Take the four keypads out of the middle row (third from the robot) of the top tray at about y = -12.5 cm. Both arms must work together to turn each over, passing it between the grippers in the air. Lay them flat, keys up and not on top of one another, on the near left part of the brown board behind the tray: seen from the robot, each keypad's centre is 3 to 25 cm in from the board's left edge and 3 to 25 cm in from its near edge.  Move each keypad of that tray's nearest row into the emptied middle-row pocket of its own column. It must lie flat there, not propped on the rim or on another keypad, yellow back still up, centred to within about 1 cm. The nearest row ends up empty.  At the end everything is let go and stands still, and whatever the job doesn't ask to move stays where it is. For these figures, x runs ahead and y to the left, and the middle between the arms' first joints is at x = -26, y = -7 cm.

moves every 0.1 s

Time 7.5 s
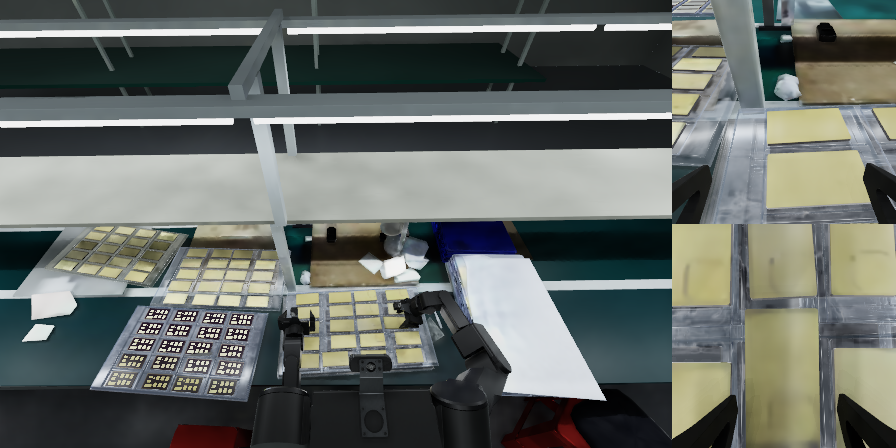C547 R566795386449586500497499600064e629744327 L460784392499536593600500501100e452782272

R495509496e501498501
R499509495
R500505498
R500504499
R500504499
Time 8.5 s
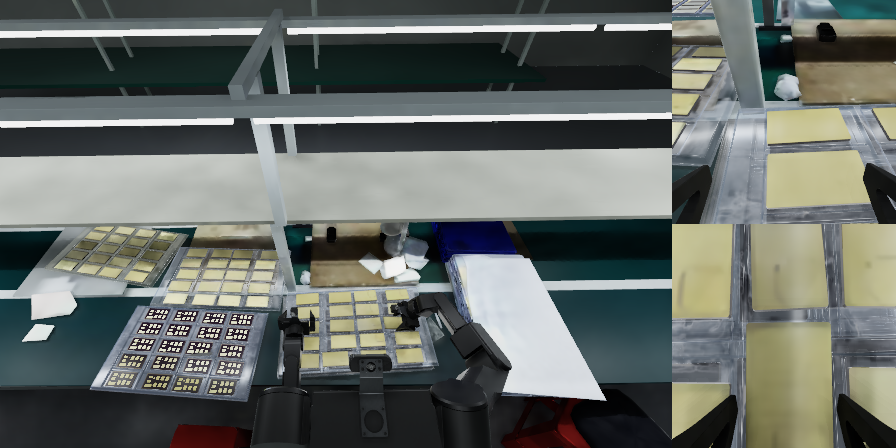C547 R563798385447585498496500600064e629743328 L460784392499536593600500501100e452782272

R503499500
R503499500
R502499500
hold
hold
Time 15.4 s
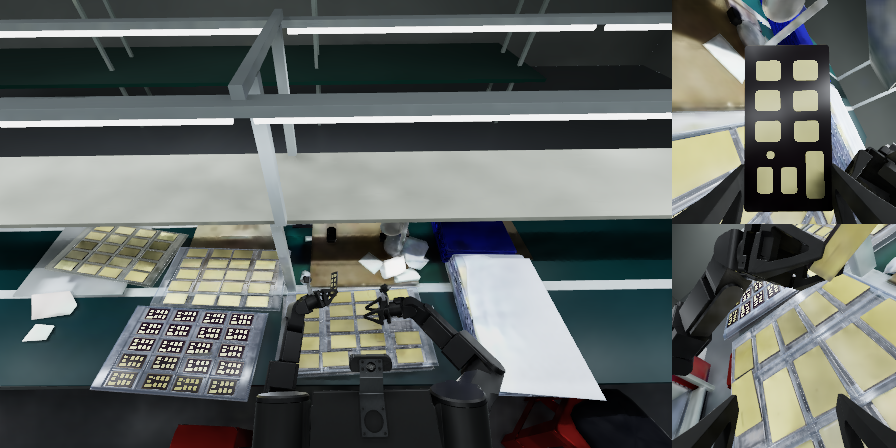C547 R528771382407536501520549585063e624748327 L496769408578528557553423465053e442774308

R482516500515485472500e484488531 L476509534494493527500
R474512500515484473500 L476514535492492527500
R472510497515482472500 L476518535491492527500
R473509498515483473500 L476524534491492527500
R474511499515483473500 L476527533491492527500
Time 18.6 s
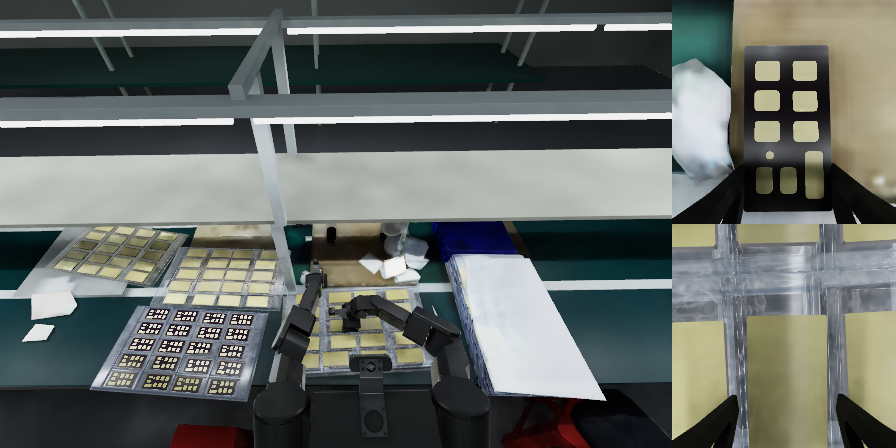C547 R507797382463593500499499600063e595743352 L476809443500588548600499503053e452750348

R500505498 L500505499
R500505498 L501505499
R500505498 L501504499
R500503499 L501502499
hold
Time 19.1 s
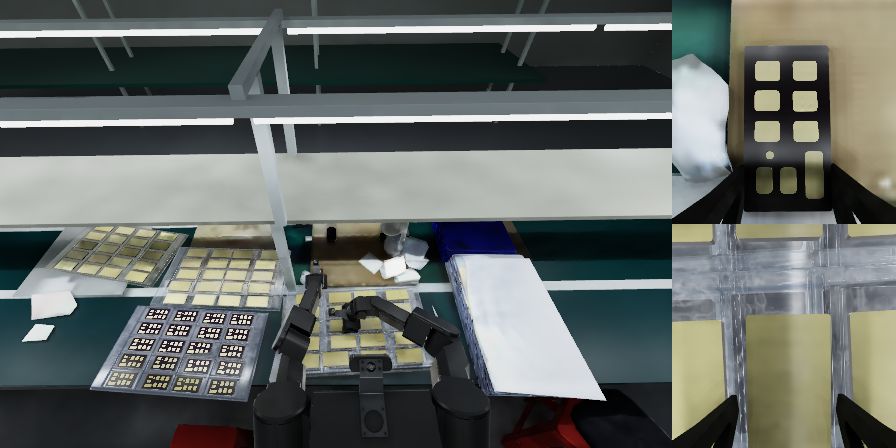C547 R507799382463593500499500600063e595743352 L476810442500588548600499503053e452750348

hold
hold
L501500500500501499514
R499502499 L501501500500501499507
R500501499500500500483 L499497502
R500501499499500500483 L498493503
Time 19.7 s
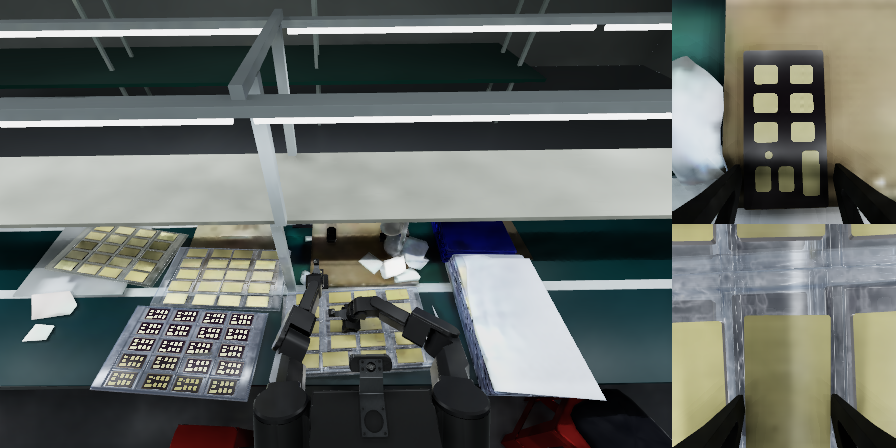C547 R506799382463593500498500600055e595744352 L477810443501588548600498502060e452750348

R500495501500500500491 L499483505
R500489502500500500494 L500474506502500499500
R501481502498502504494 L503463495506504490513
R502474504497504508494 L503456483509507483513
R503471505494508516504 L494465466512507477507
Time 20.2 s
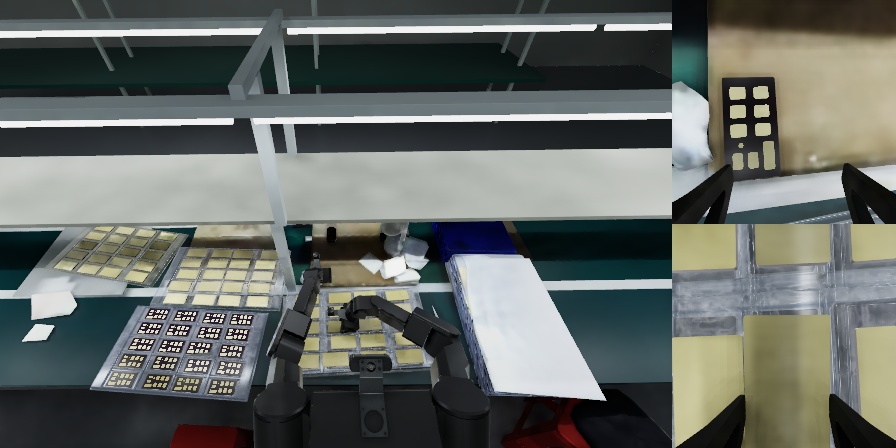C547 R504794380455589495500506600052e596744350 L482793440522582553597478495071e447755341

R509472509491512522500 L494477454510508473500
R517478509487516525500 L498479450510509473500
R517479506485517527500 L501474453512509473500
R516477507485517527500 L501475452512508473500
R517476508486517527500 L499482449510508474500
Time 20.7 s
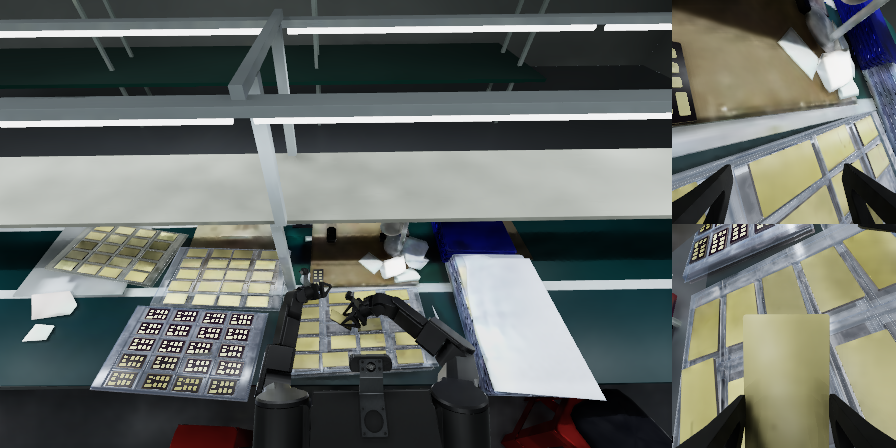C547 R506781382417555492515537592052e607751340 L488781417569546556568433471072e438770315

R518477509486518528500e515521466 L500486448510508474500
R518479508485517528500e511522465 L501487450509508474500
R517479508484517528500 L505488450508508473500
R518479511485517527500 L511489450509509473500
R518478511485517527500 L521489449508509473500
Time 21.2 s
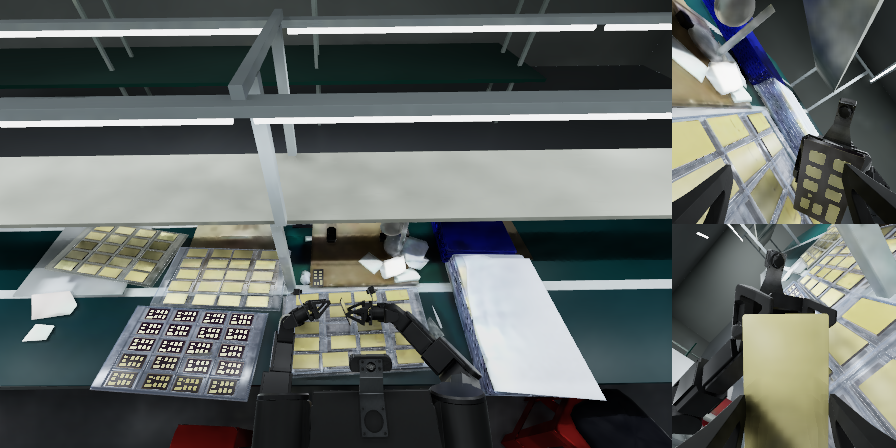C547 R511769384401505510511569571052e610761324 L492768393588491547520418447072e440777296

R516479509485517527500 L526492451505509474500
R512478507488513522500 L529495461502506485500
R505471504492509519500 L532497472499502496500
R500468506498505511500 L528491481
R499473505501501504500 L522490489502502500500
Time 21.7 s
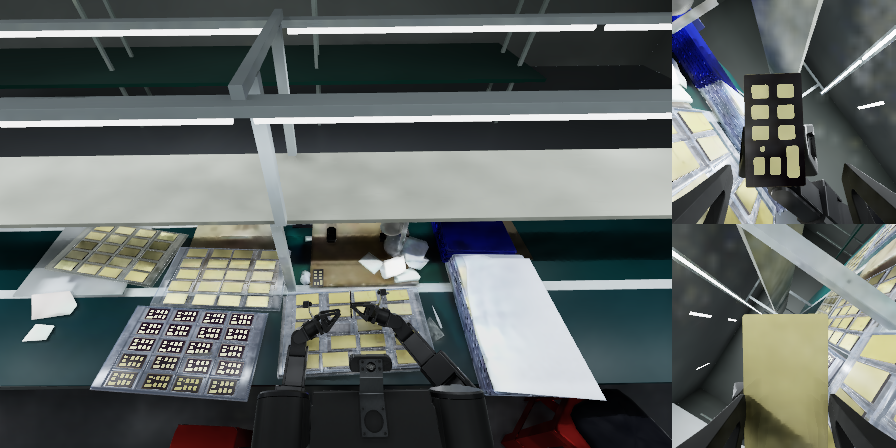C547 R514762387406482529501583555052e608767315 L504763381587472541500418443072e449781287

R500481504502500502500e497501501 L512497494
R502485503503501502500e497502499 L507498494
R502487504503501502500 L505499494
R502490502 L505500495
R503491503 L505500495
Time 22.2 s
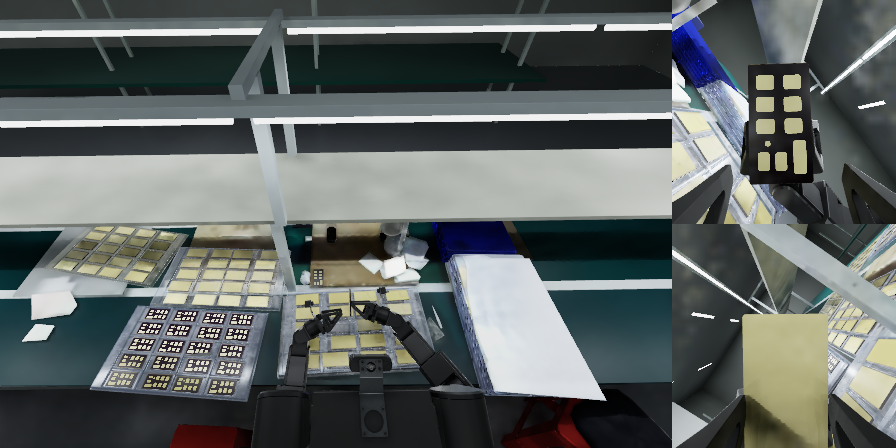C547 R514760388406480529500583556052e607768315 L505763381587472541501418443072e450781287

R503491503 L505500495
R502493502 L504500495
R502495501 L502501496
R501497501 L501502497
R501497501 L501502498
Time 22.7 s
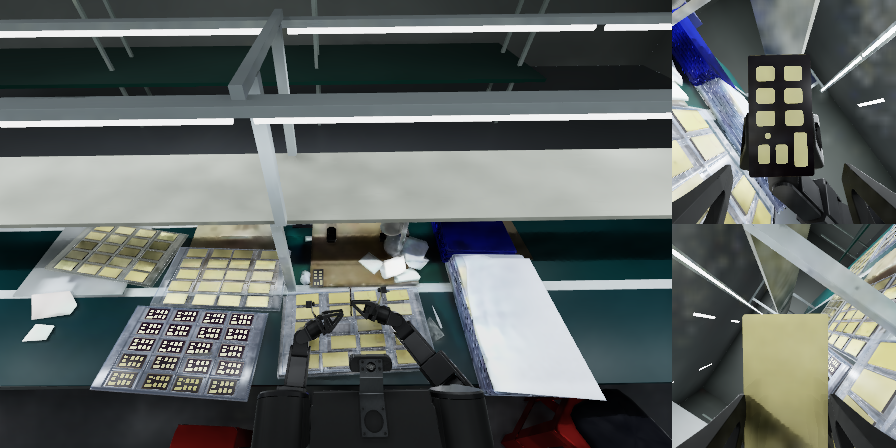C547 R514759388407479529500582557052e607768315 L506763380587472540500418443072e450781286

R501498501
hold
hold
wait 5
L507501502
L515502504499500501500
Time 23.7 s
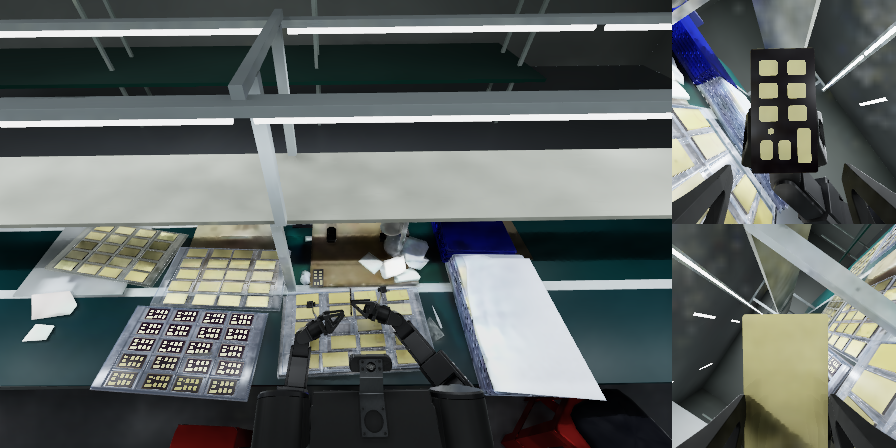C547 R514758388407479529500582557052e607768315 L508763380588474540501418443072e451781286

L519498506
L518494509
L512494509
L507492509
L502494508
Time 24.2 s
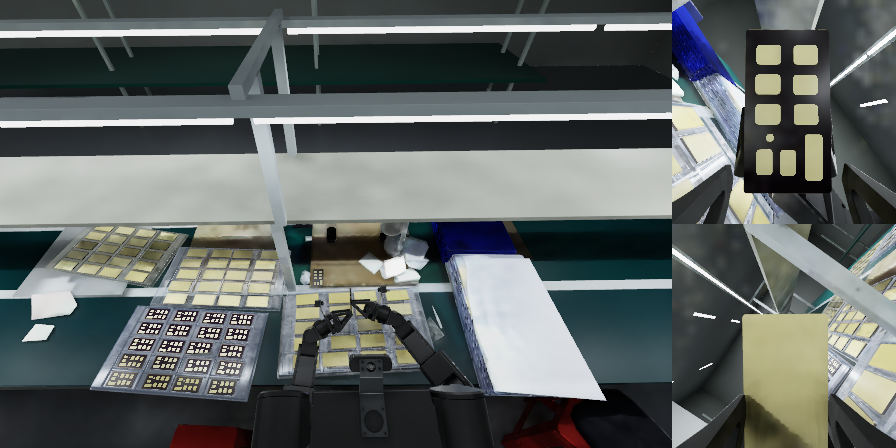C547 R514758388407479529500582557052e607768315 L515763381588474540501417444072e456782287

L500495507
L500496506
L500496506
L500496506
L500495506
L500497505
L500500503
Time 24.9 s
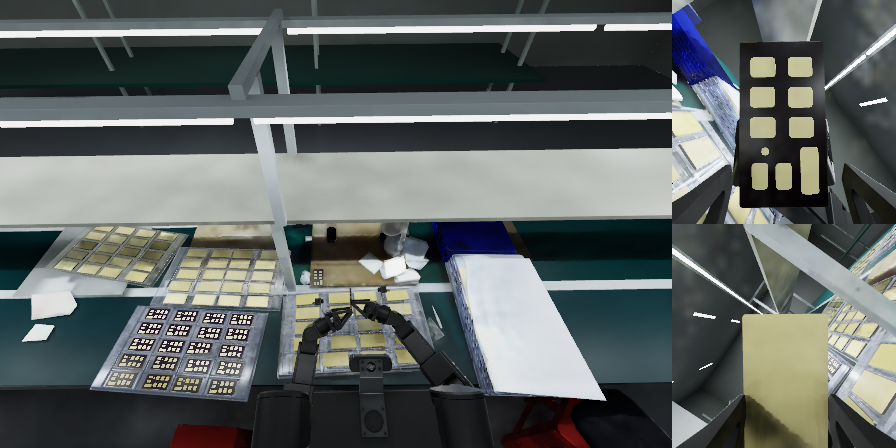C547 R514758388407479529500582557052e607768315 L515761382588473540501418443072e456782289

L500502501
hold
hold
hold
L500500501500500500475
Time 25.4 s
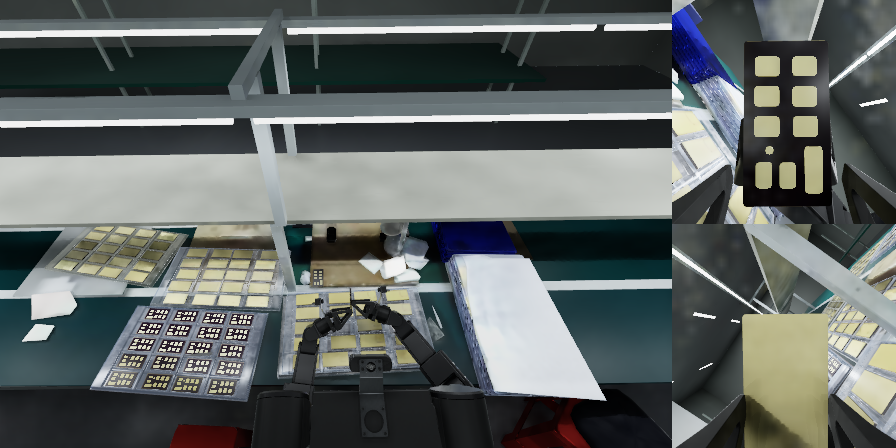C547 R514758388407479529500582557052e607768315 L515762383588474540501417444066e456782289

L500500501500500500475
R500500500500500500514 L500499500500500500487
R500501500500500500511 L500500500500500500494
R503501499500500500507 L498499500500500500494
R507502498 L496500500500500500494
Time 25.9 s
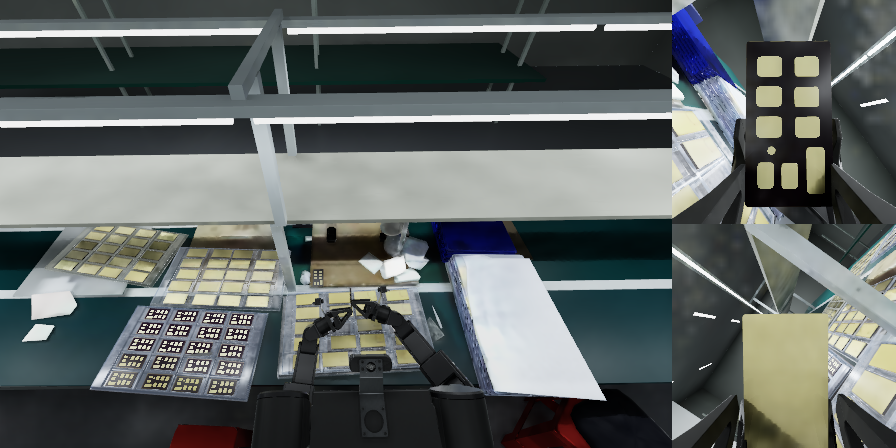C547 R514758388407479529499582557062e608767315 L515762383588474540501417444053e456782290

R512505495501499497500 L489498506500500500504
R518508493503497494500 L483498513
R522513494507493485500 L476499526498497508500
R520515496510490479500 L469505535495494518500
R518514499514488475500 L466506538495491525500
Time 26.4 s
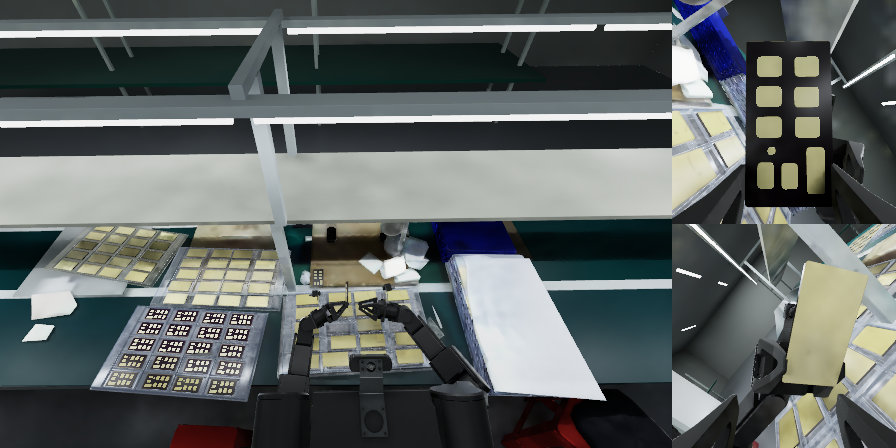C547 R521759385402492517506574566062e615762317 L511764391589486543511414450053e452780296

R516519497515487473500 L470502537496490526500
R517524497514487472500 L476498536496491525500
R517525498513487472500 L479501537495492526500e479483535
R515524499514486472500 L483505535495493527500e481481538
R514524498514486473500 L484509534495494528500
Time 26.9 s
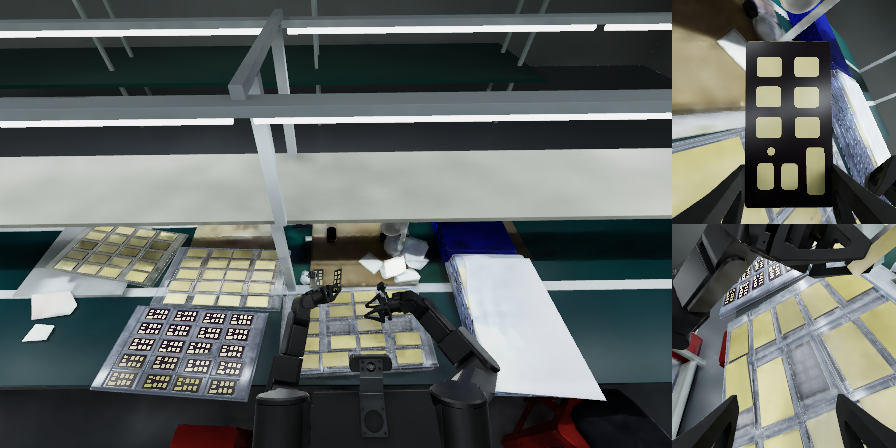C547 R528769383410543495515541590062e622749329 L500771413573539556562428469053e444773313

R513525499513486473500e500485517 L487513534494493526500
R513526498513486472500 L487519536492492527500
R507524498514486474500 L487525533491492527500
R505523497514485474500 L491526532491493526500
R500520495512486477500 L494530530490492525500
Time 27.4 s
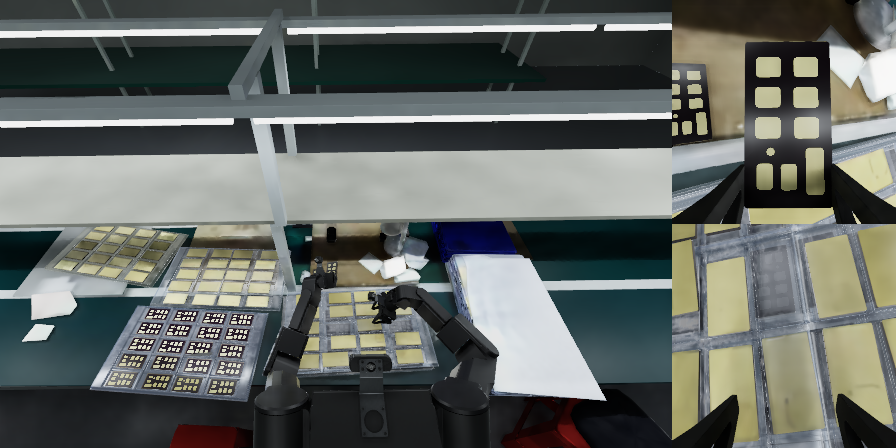C547 R537781384445583495505509599062e621742337 L494780430535574557593465489053e446761334

R494517494511486481500 L499532529490492525500
R493521493507490489500 L501539525490493524500
R495524495503495495500 L498545524489493524500
R498526494499498497500 L496547515491495515500
R499527493496499498500 L495544508494497506500
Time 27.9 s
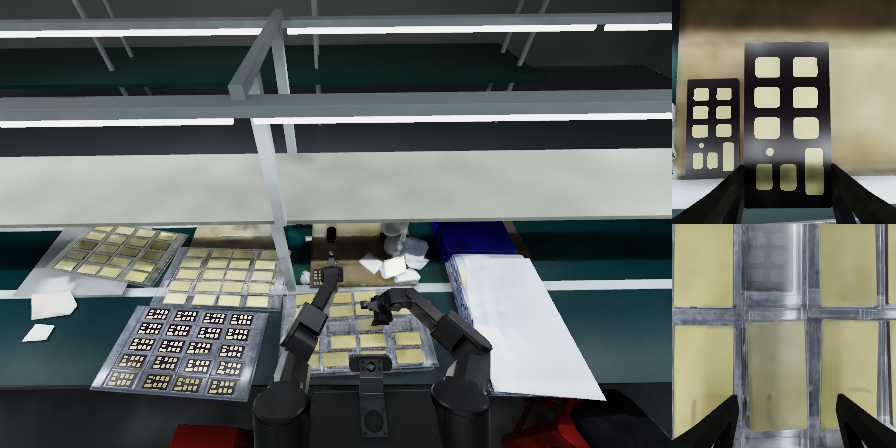C547 R536788385458591501494496600062e617741341 L495796443501587550600499501053e460749350

R498525491496500499500 L490536500496498502500
R499522492497500499500 L491527496496498500500
R498516492497500500500 L497511498
R498512493497500499500 L501504499
R498510493 L502501500
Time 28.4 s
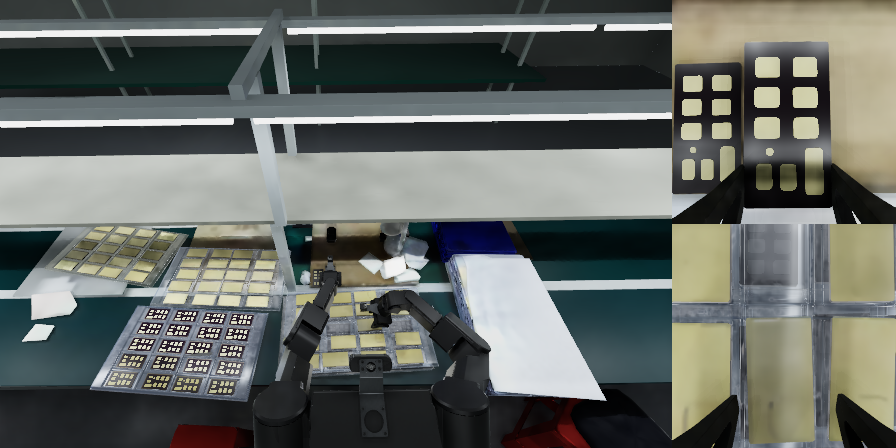C547 R536791385459591500494497600062e616743340 L492805443498588547600501502053e462748351

R498510493
R498510493
R498510493
R498508494
R499505496
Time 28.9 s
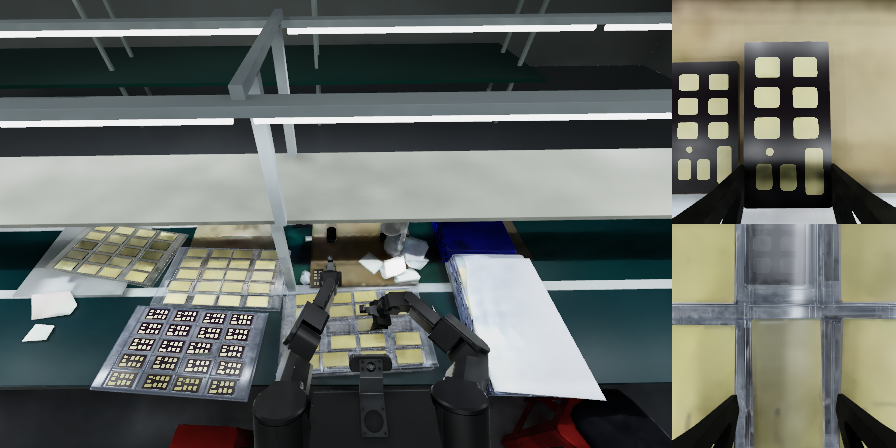C547 R536793383459591498494499600062e616744340 L493805443499588547600500502053e462748351

R500502498
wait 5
R500504500 L499504499
R501507500500499500500 L499508499500500499500
R501509500 L499511497
R500508500 L499512497
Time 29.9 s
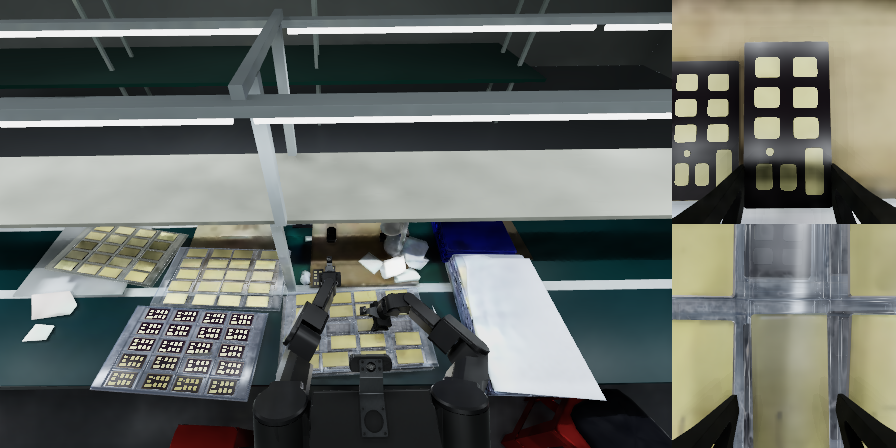C547 R536796383460591498493500600062e616745339 L492806443500588548600499502053e462748351

R499506500 L501511497
R499505500 L502510496
R499504501 L501507498
R499503501 L501506498
R499502501 L501505498
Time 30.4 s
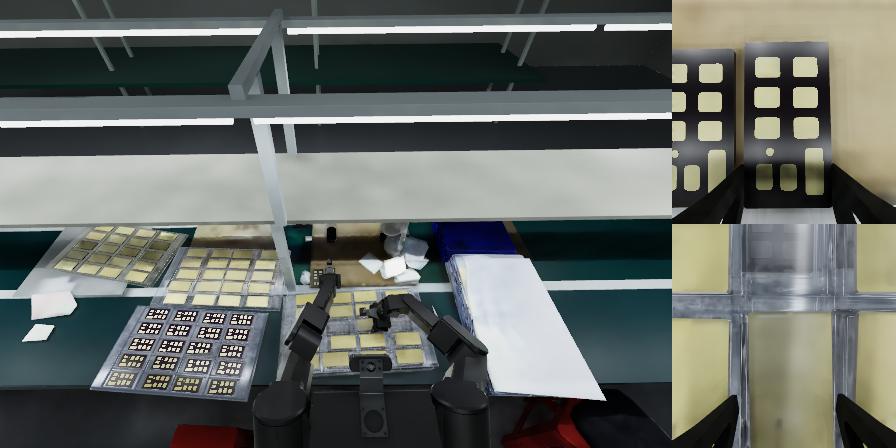C547 R536799383460591497493500600062e615745339 L492810443500588547600499502053e463748351

R499502500 L502503499
L502503499
L502502499
L502502498
L502502498
L502502498
L502502498
L502502499
L502502499
L502502498
L501502498
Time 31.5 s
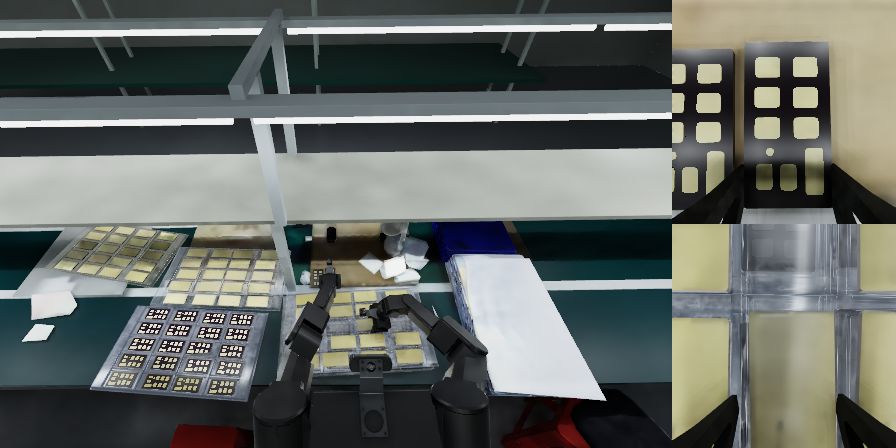C547 R536799383460591497493500600062e615746339 L492810443500588547600499502053e463748351

L501501499
L502500500
hold
hold
hold
R501500501500500500483 L501500500500500499514
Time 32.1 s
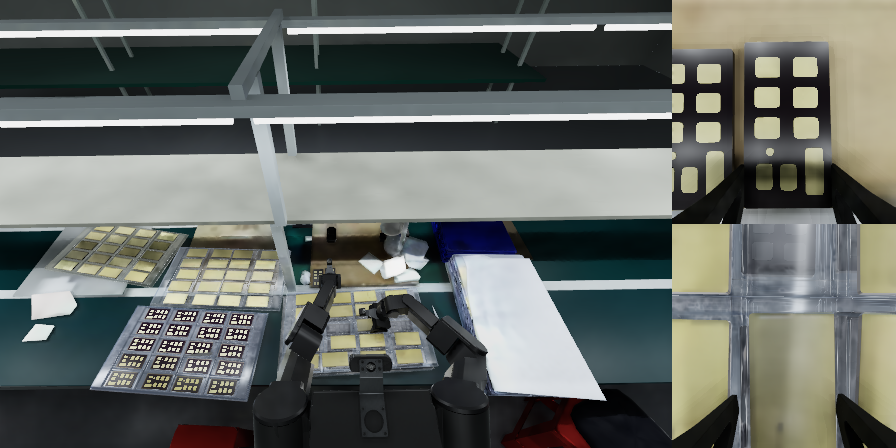C547 R536799383459591497493500600062e614746339 L492810443500588547600499502053e463748351

R501500500500500500483 L501500500500500499507
R501494502500500500491 L499496502
R501489502500500500494 L494492505
R500481503499501503494 L493484505
R499474503498502506494 L492474507502499500500
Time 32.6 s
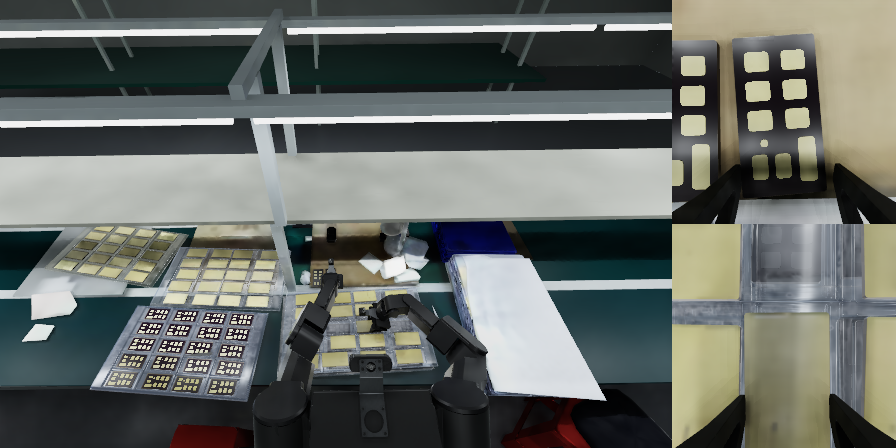C547 R535798381458591494493503600052e614746339 L494810442501590545600497502060e464748352

R496472505496506513504 L492461499507502491513
R497472506493510518500 L488455487510505483513
R502476507489514521500 L477463471512506476507
R502481504486516523500 L478472461512507473500
R502486503485516523500 L483471458513507473500
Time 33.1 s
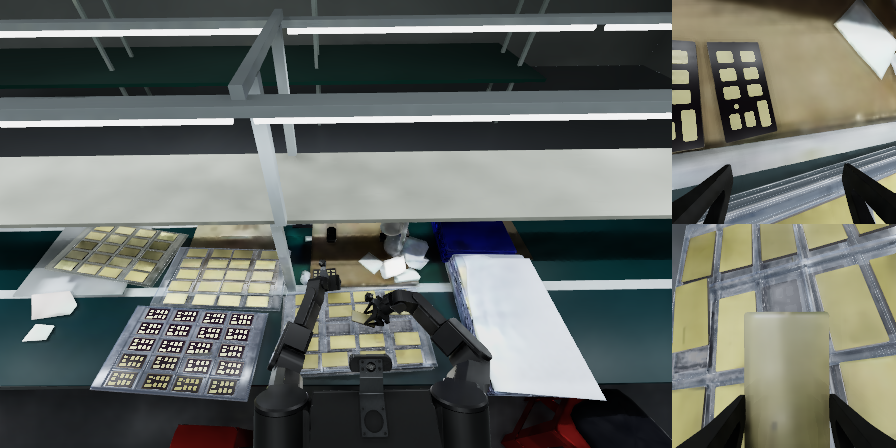C547 R528783382425565490508524597052e618747335 L497792430543573553589457487072e447762333

R501485503485515523500 L487468458513507473500
R499483505485516523500 L485470457513507473500
R497483505486516523500 L483476455512507474500
R495483503486515524500 L483483454510507475500
R493481502486514525500 L487485454509507475500
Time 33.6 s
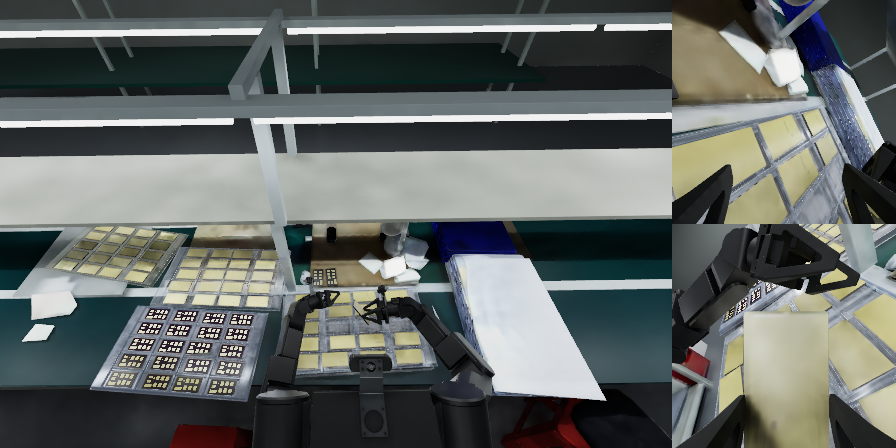C547 R526774385403526503517555582052e618755325 L498777408581525553549422461072e440774308

R489480502486514525500 L489486454509507475500
R485478501487513526500 L492487453509507475500
R484476499488513527500 L498489453508507476500
R485476500487513526500e474529472 L505490453507508476500
R484475499490510521500 L517492463502505486500
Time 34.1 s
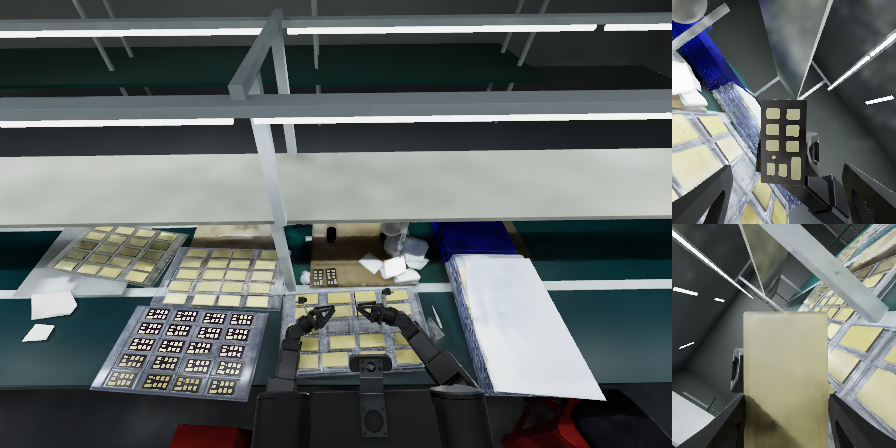C547 R520766387405487527506579560052e610767314 L499766385587475541503418443072e442778292

R483472501494508517500 L524494473499502496500
R487473502499503509500 L522487481
R490478502501500504500 L519487491502502501500
R496486501 L511495497
R498488500 L505496496
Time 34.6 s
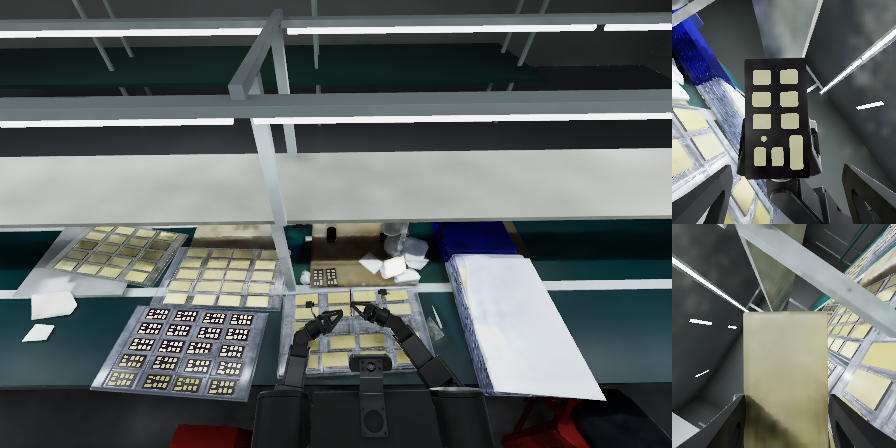C547 R514761388408479533501583556052e604771311 L506763381587472541500417444072e447780287

R499489500 L503498497
R499490500 L502498497
R500490500 L502498497
R499490500 L502498496
R500491501 L502499497
R500494502
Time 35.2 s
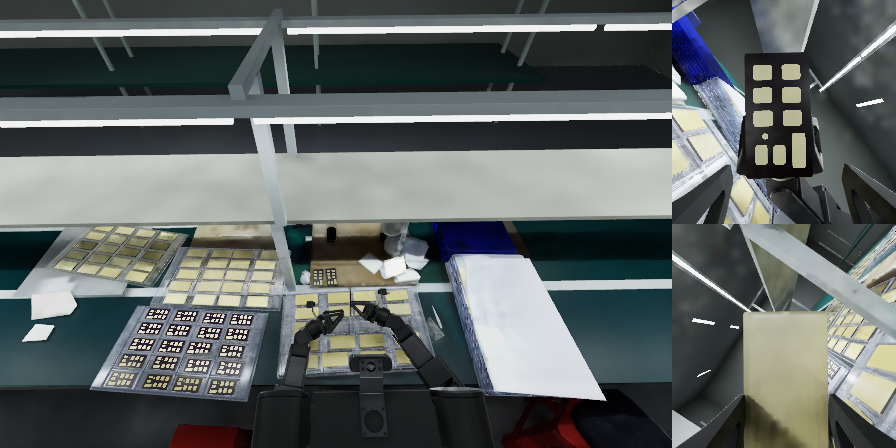C547 R514759388408478532500582557052e604771311 L507763380587472540500418443072e447780287

R501496502 L499501499
R500498501
hold
L499502499
L499502499
L499502500
L499502500
L499502500
L499502500
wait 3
L506502502
L513502505499499500500
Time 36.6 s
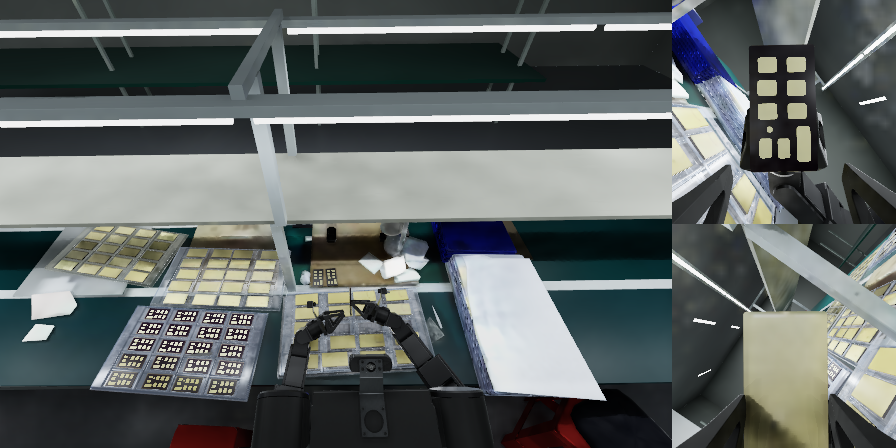C547 R514758388408477532500582557052e604771312 L507763380588474540502418443072e447780287

L518498508
L521493509
L520491508500500497500
L514489509501500497500
L508490508502500497500
